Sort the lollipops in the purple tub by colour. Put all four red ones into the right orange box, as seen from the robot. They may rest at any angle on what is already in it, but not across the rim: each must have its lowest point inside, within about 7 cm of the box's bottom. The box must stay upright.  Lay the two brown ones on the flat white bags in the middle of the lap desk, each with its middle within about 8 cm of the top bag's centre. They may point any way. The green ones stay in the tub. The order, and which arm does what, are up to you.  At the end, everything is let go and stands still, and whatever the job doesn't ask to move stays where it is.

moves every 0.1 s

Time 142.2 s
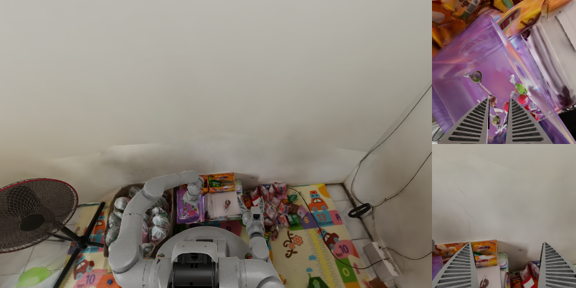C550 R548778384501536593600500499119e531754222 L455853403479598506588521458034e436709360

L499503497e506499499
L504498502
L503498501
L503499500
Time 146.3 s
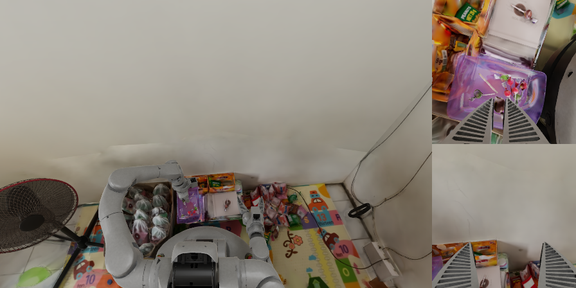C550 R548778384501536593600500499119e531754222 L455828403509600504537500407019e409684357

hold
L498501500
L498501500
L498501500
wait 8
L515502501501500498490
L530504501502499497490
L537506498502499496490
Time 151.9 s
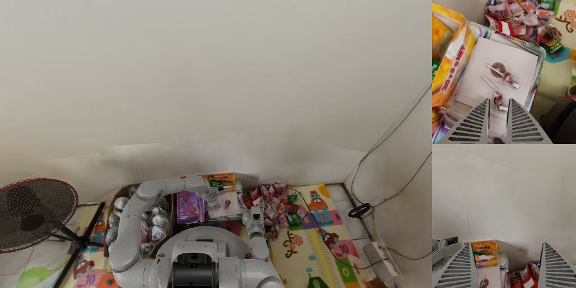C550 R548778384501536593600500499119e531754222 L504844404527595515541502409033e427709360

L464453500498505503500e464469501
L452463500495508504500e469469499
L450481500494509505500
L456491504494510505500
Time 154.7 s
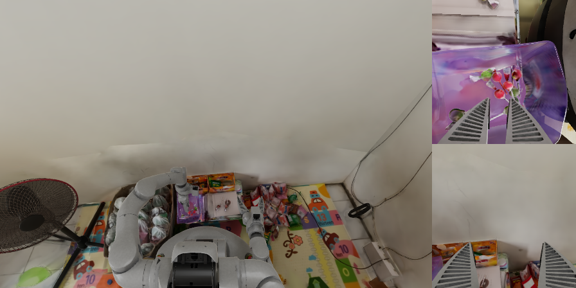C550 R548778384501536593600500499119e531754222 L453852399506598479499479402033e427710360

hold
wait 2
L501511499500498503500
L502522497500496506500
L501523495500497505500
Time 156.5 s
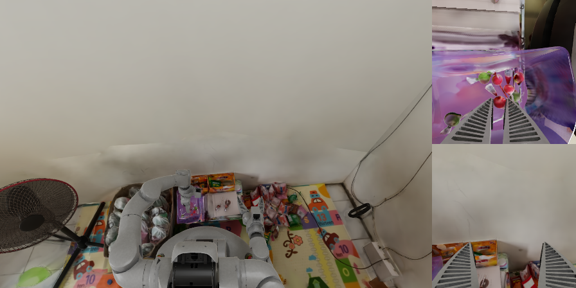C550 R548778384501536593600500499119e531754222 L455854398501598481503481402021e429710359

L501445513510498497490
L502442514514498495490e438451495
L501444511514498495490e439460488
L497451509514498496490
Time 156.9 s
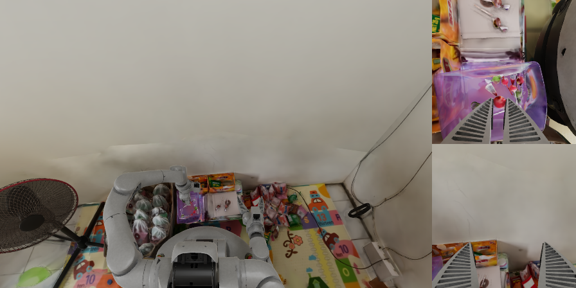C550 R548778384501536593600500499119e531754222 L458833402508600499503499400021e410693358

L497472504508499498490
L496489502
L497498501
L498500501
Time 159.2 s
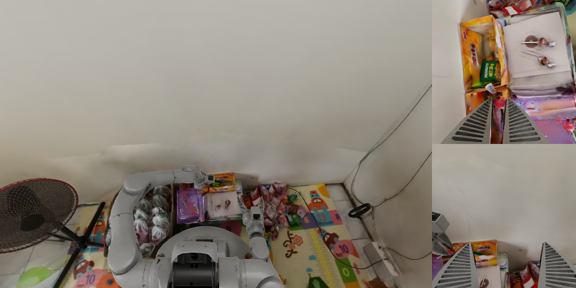C550 R548778384501536593600500499119e531754222 L484828431516594530495531405021e420698360

L530503523507504498490
L532500525508504498490
L532500523508504498490
L532502523508504497490
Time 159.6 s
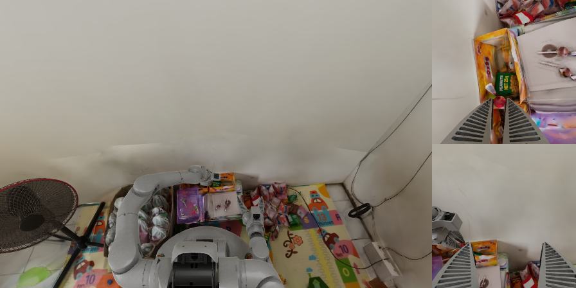C550 R548778384501536593600500499119e531754222 L494828441519590539492541409021e428702361

L532504524508505497490
L530505523507504498490
L522517516505503499490
L515528510503503499490
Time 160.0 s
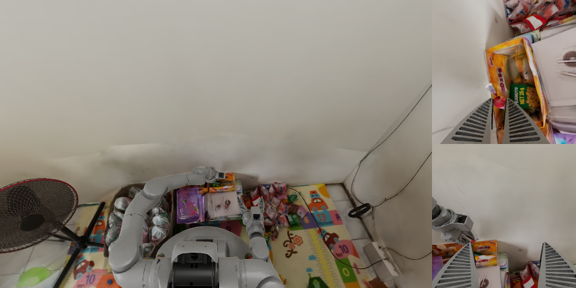C550 R548778384501536593600500499119e531754222 L502832450522586546489549413021e437708360

L510531506
L508526502
L506522499e510520494
L504518498e506517495
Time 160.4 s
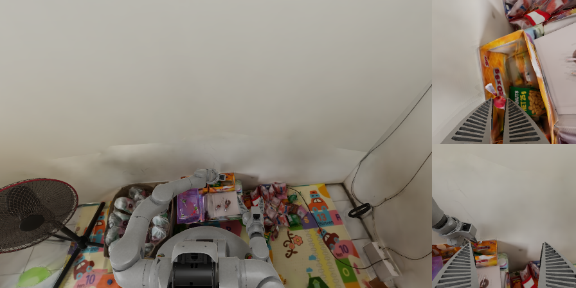C550 R548778384501536593600500499119e531754222 L503841453523585547489550414021e444716357

L502518495
L504513497
L504509498
L504508498
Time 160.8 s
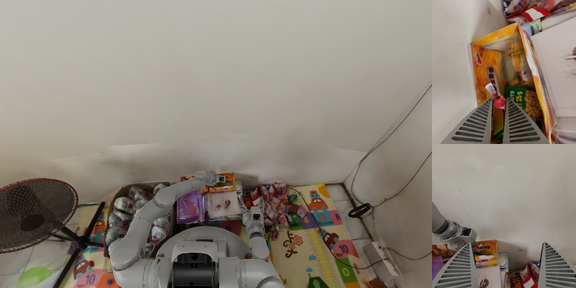C550 R548778384501536593600500499119e531754222 L503845452523586546489549414021e447720355

L504507499
L504507499
L504507498
L504505497501501499514
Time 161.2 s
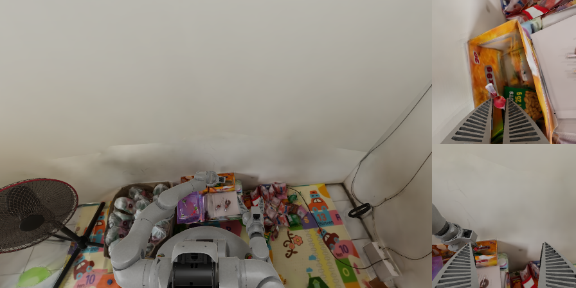C550 R548778384501536593600500499119e531754222 L503847453523586546489550414022e449722354

L503504497501501499510
L500503499500500500507
L500502500e505501498
L503501498
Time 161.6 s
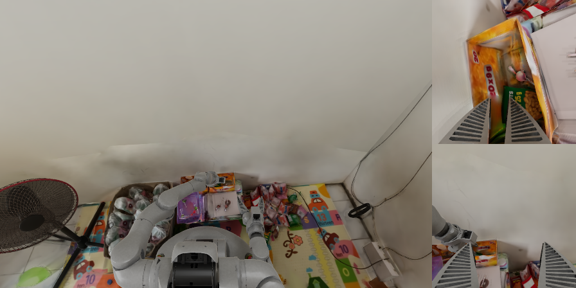C550 R548778384501536593600500499119e531754222 L503848453523585547489550414029e449722354

L504501497
L503501498
hold
hold
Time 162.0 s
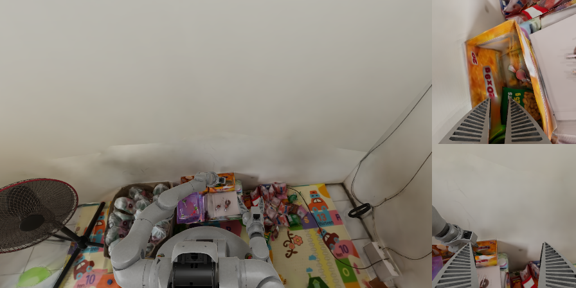C550 R548778384501536593600500499119e531754222 L503848452523585547489550414029e449722354

L502501499
hold
hold
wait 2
L498481499
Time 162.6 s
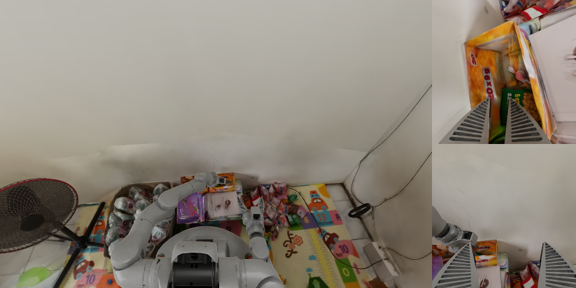C550 R548778384501536593600500499119e531754222 L505848451524585546489550414029e447721354

L496463497
L482452494497496501505
L475451488494492500505
L470467482491489500500
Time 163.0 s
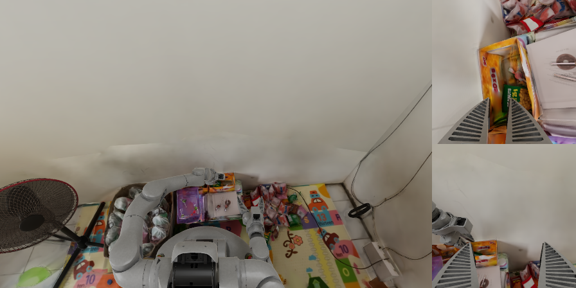C550 R548778384501536593600500499119e531754222 L500832445522588542494544410033e433710360

L468483479490487500500
L478493486493491501500
L479498485492491501500
L476500478489488500500e487501499
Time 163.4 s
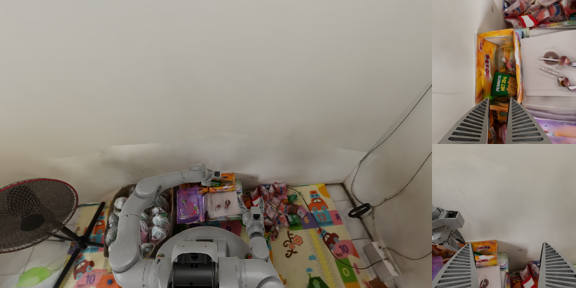C550 R548778384501536593600500499119e531754222 L492829438517593533508532406033e427706360

L471501474488486500500e484502499
L468506471487486500500
L470505471486486500500
L470503473487486500500
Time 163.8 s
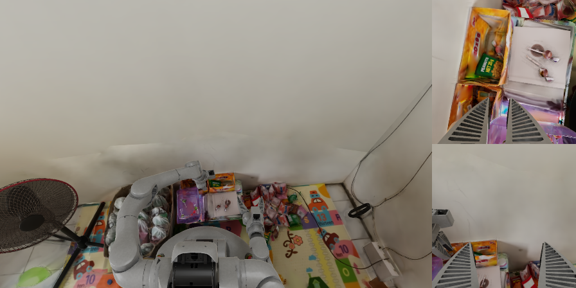C550 R548778384501536593600500499119e531754222 L482830427513597519526515405033e422706360

L470503473487486500500
L469503472487486500500
L470503472487485500500
L470503472487485500500
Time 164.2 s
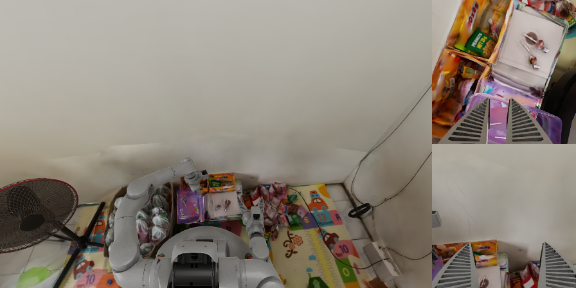C550 R548778384501536593600500499119e531754222 L471831416512599504544498410033e418706360

L470503471486486500500
L471502472486486500500
L472505472487486500500
L473509472488486500500
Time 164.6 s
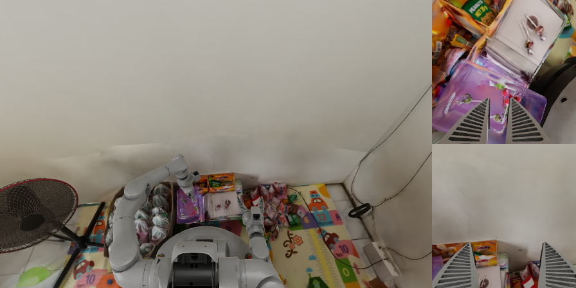C550 R548778384501536593600500499119e531754222 L461833405513598488560483422033e415706359

L482508481492491500500e499496500
L489516484494493500500e505500501
L494519493497494500500
L495524488496495500500
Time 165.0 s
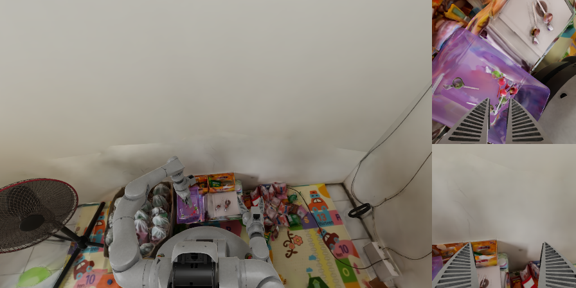C550 R548778384501536593600500499119e531754222 L456840399515597481567476430033e416708359

L498517489497498500500
L502514493
L504514495
L502516496
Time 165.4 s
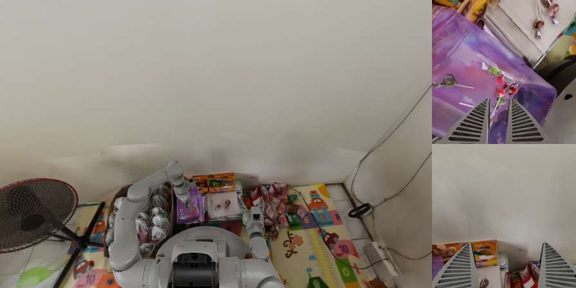C550 R548778384501536593600500499119e531754222 L457846396515597480568475431033e418712359

L501513497e510501501
L501510498e509499501
L503504505
L503504502
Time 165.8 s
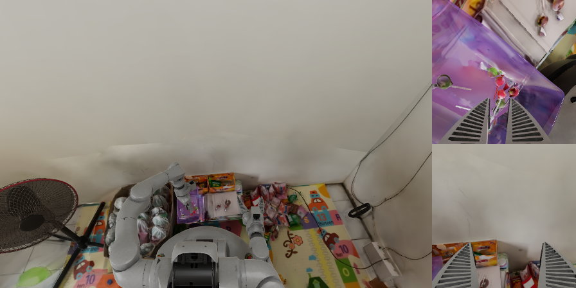C550 R548778384501536593600500499119e531754222 L457850395515597479568475431033e421713359

L501505499
L500506500
L500506500
L501505499
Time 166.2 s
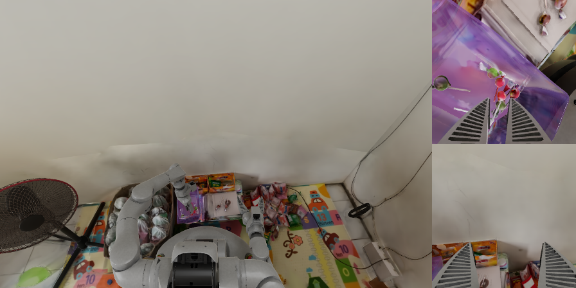C550 R548778384501536593600500499119e531754222 L458852395515597480568475431033e422714359

L500503499e506498501
Le505496501
L501497506
L501497504
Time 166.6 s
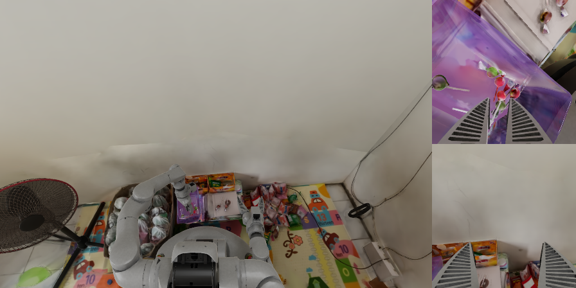C550 R548778384501536593600500499119e531754222 L458853394515597479568475431033e423714359

L501498501
L501498501
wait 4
L502511497502499500500
L503522495504499500500
L501524491
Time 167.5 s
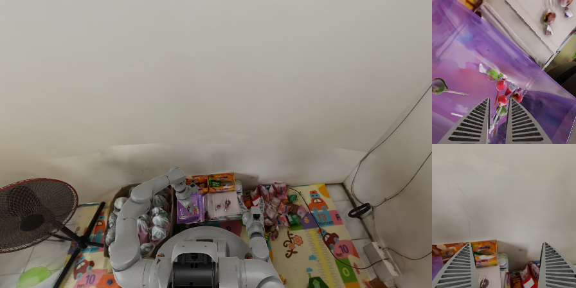C550 R548778384501536593600500499119e531754222 L459857394515597483569477431033e420716358

L502519492502500499500
L502514496
L501511496
L501507498500500500476
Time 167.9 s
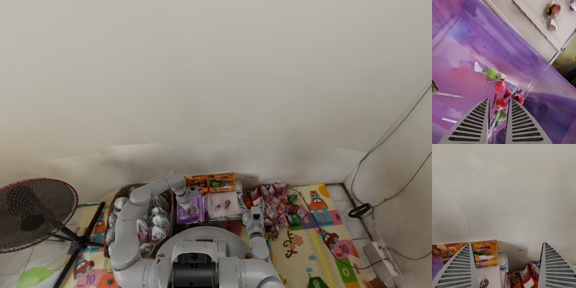C550 R548778384501536593600500499119e531754222 L459862393516597485569478431027e419719357

L500504499500500501476
L499502500500500501489
L498502500500500500492
L498502499500500500492
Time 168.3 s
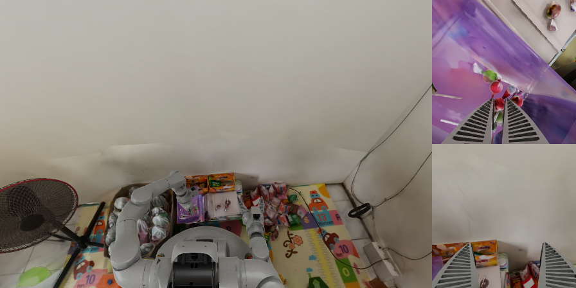C550 R548778384501536593600500499119e531754222 L460862393516597485569478431018e419719357

L498502499500500501492
L498491501
L496481503
L494465507502504500490
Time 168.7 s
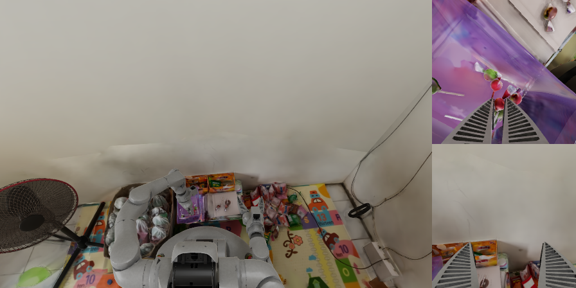C550 R548778384501536593600500499119e531754222 L459857393515598485568479430018e417716358

L493455511504507501490
L494454514507511501490
L496458515509514501490
L495463515510515502490e485465499
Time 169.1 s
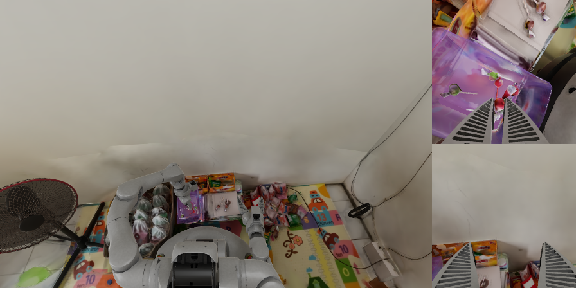C550 R548778384501536593600500499119e531754222 L457842397512599492555487418018e408705358

L496465515510515502490e489465498
L502463518511515501490
L501464518511515501490
L500478511506509501490
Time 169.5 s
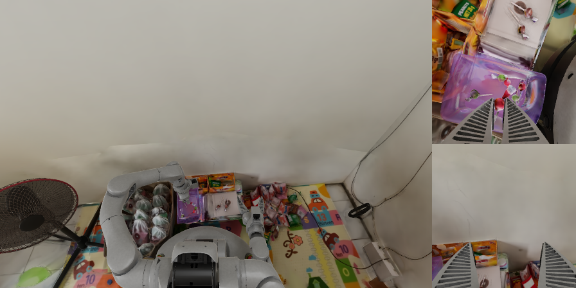C550 R548778384501536593600500499119e531754222 L456830402509600503538499408018e404694357

L501490505502503500490
L501498501
hold
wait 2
L512499512503497497490
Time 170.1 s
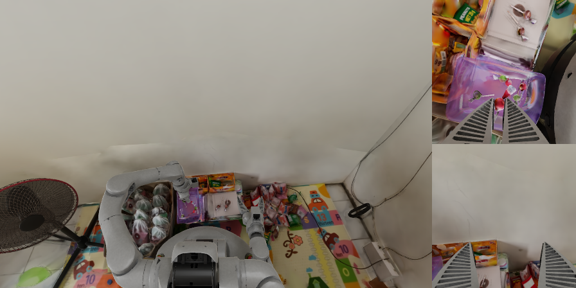C550 R548778384501536593600500499119e531754222 L457828404509599505538501407018e404693356

L523499522505494494490
L524502520504493493490
L523503519504493493490
L526503522505493493490
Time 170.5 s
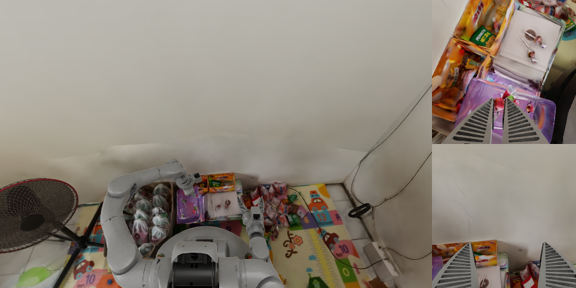C550 R548778384501536593600500499119e531754222 L467827414518598513546504411018e404696357

L528503523505493493490
L528503522505492492490
L528502523505492492490
L527503522505493493490
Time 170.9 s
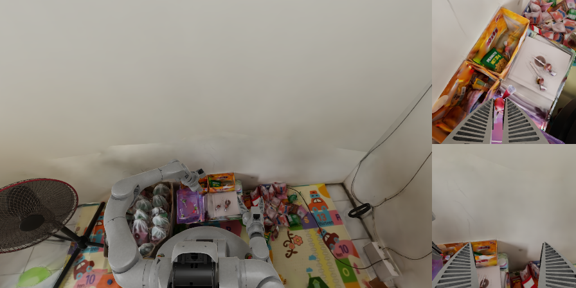C550 R548778384501536593600500499119e531754222 L477827424526594524556506417018e406702357

L528503522505493493490
L529503522505492492490
L529503523505492492490
L528503522504493492490
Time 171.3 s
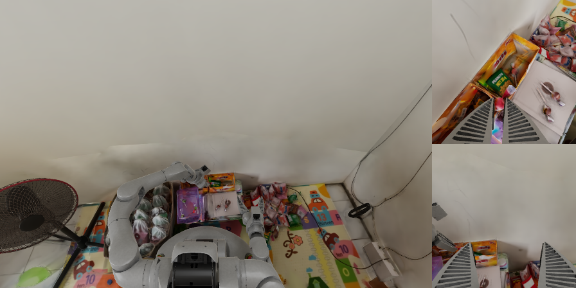C550 R548778384501536593600500499119e531754222 L488827435532588534565506424018e409708357

L529502522504493492490
L529502523505492492490e512522499
L528508522505493493490e515526498
L525517520504493493490
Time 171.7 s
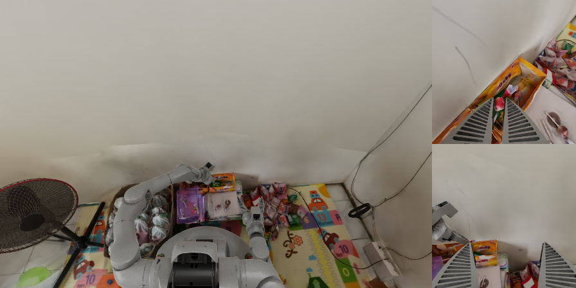C550 R548778384501536593600500499119e531754222 L499828446537582544573504431018e414715357

L524518518504493494490
L517525514503495496490
L511532509502498497490
L507533505
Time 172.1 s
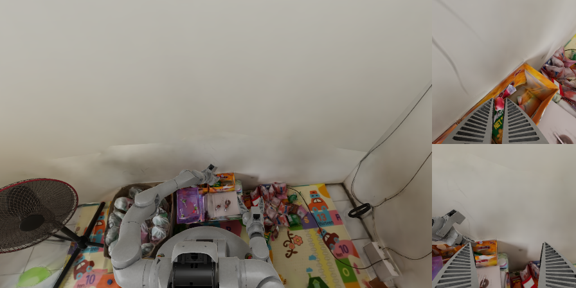C550 R548778384501536593600500499119e531754222 L504837452538578550576504436018e423723357

L506519501
L504515499
L501517500
L500519499
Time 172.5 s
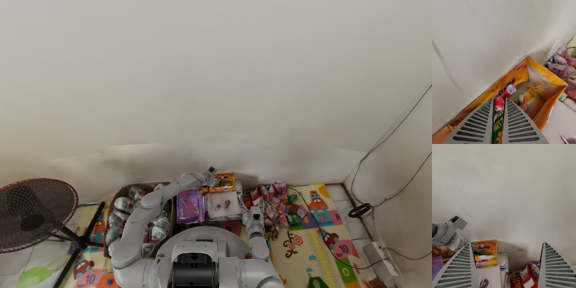C550 R548778384501536593600500499119e531754222 L505844453539577550577503436018e429726356

L502515499
L502512499
L501510499
L501508499
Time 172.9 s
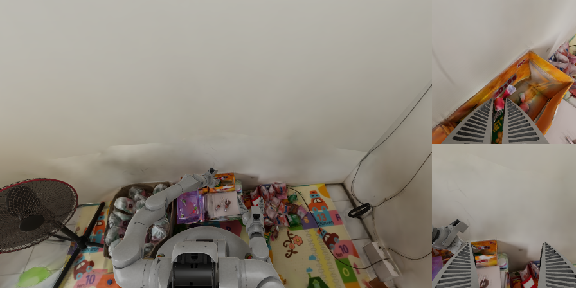C550 R548778384501536593600500499119e531754222 L505848453539577550577503436018e434728355

L501507498
L501507498
L501508499
L501506499500499499514
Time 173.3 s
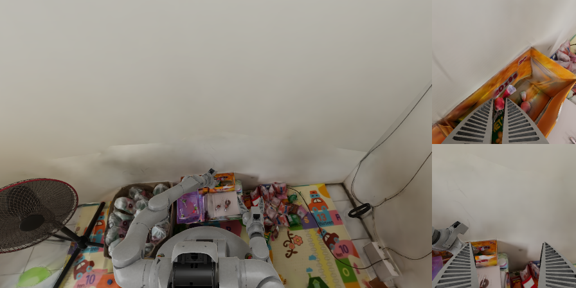C550 R548778384501536593600500499119e531754222 L505850453539577550577503436018e437729354

L502505498500499499513e502505498
L501503498499500500511
L500502498
L500501498
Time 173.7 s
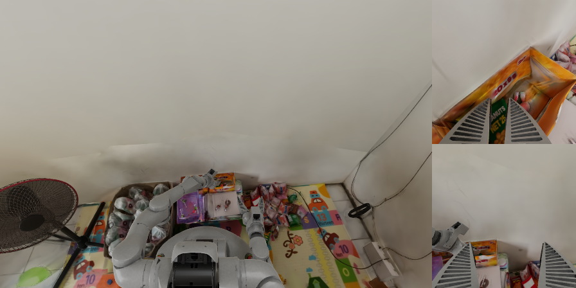C550 R548778384501536593600500499119e531754222 L505851453539577550577503436029e438729354

L499502498
L499502498
L499502499
hold
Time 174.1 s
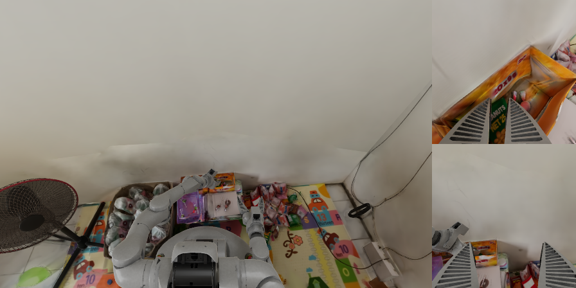C550 R548778384501536593600500499119e531754222 L505851453539577550577503436029e437729354

Le497502499
L498483497
L497469492
L485455490498500501506
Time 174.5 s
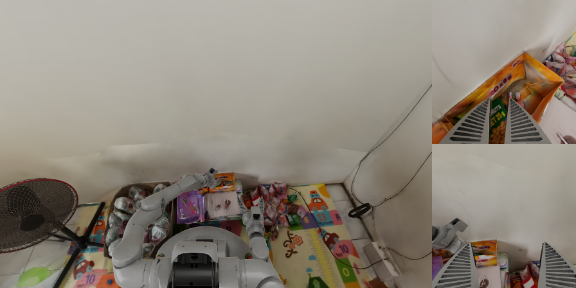C550 R548778384501536593600500499119e531754222 L505843450539578548576502436030e427727355

L478452487496500502506
L472467483494501504500
L470482481493502505500
L471490480492502505500
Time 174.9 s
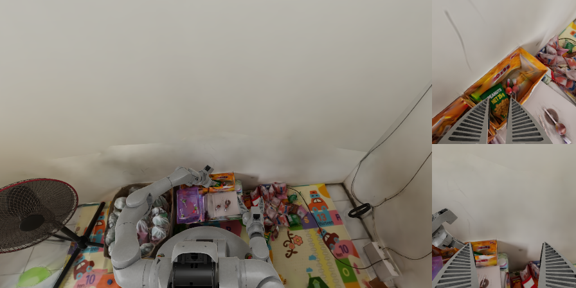C550 R548778384501536593600500499119e531754222 L496834440536585539575499434033e413720356

L472492480491501504500
L474494478491501504500
L474495478491502504500
L474496477491502504500
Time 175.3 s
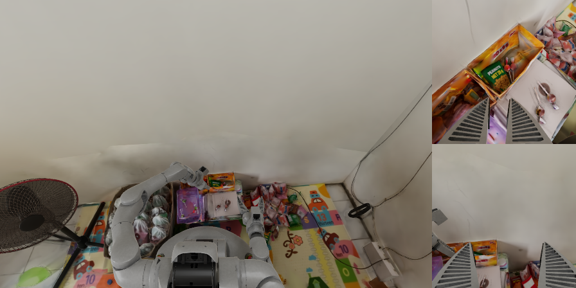C550 R548778384501536593600500499119e531754222 L485833429531591526573494432033e409715356

L473496478491502505500
L474497477491502505500
L474496478491501504500
L473497478491501504500
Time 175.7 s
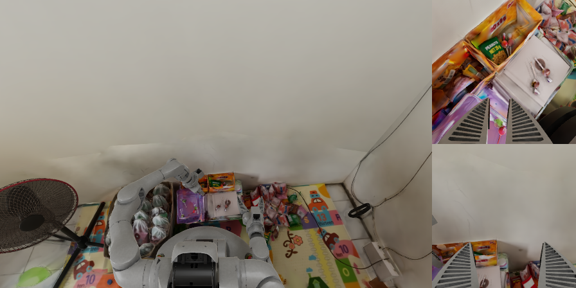C550 R548778384501536593600500499119e531754222 L475833418526596511572489431033e407711357

L473497478491502505500
L474499479491502505500e504483504
L474501480491502505500e506483504
L478499482492501504500
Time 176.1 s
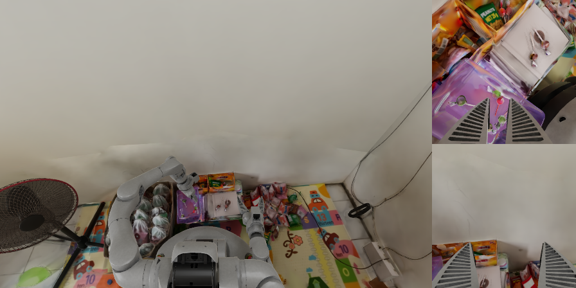C550 R548778384501536593600500499119e531754222 L464835406519598496570483431033e409707358

L485511486495501503500
L491522489496501502500
L496525491497501501500e516504504
L501514498e513499503
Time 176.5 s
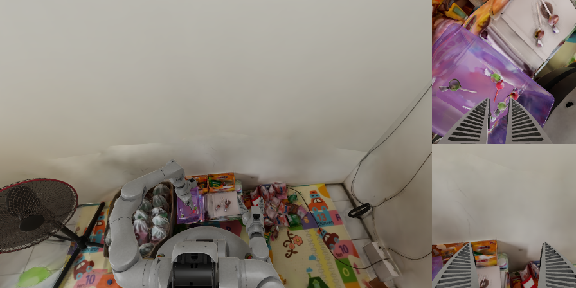C550 R548778384501536593600500499119e531754222 L459844398515598488570481431033e413708358

L507507508
L508510508
L506514504
L505512503
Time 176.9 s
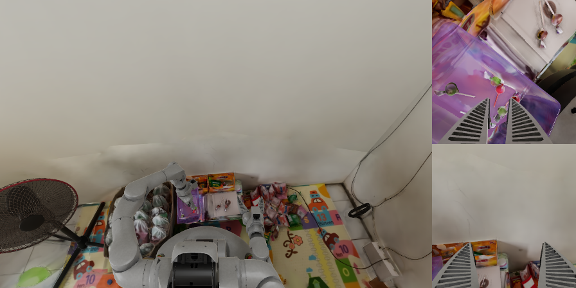C550 R548778384501536593600500499119e531754222 L460848399515598489570481431033e416709359

L505509503
L505507503e509501501
L504506504e510500502
L506502510
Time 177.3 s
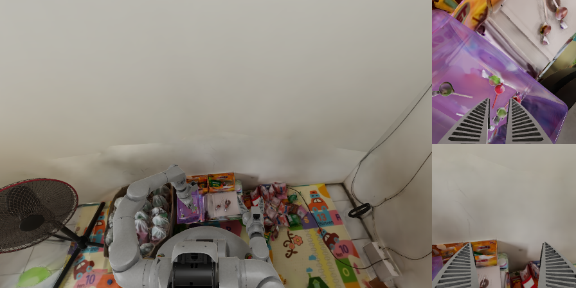C550 R548778384501536593600500499119e531754222 L460852398515598489570481431033e418710359

L506502508
L506504505
L504504504
L504502504
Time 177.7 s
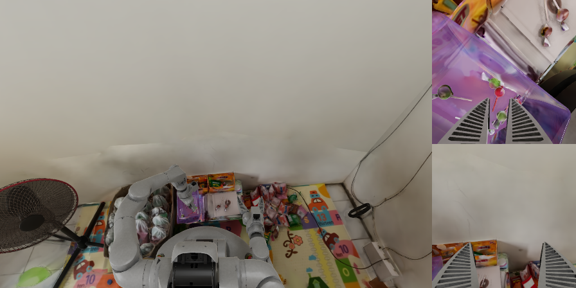C550 R548778384501536593600500499119e531754222 L461853398516598489570481431033e419711359

L503500505
L503500505
L503500505
L503499505
L503499504
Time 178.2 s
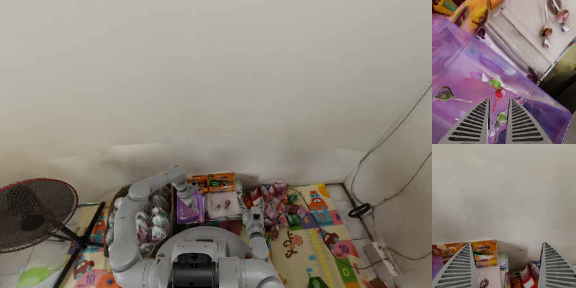C550 R548778384501536593600500499119e531754222 L462853399516598490570482431033e419711359

L502499502
L501500501
hold
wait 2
L502511498499498501500
